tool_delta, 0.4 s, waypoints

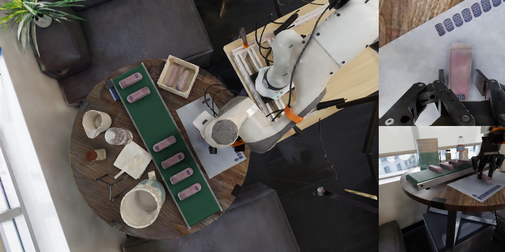R 88 940 31, -1 100 1, 2 1 -100, 45. Camera 963, 0 100 8, 100 0 0

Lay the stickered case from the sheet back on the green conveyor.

R501501501499500499495
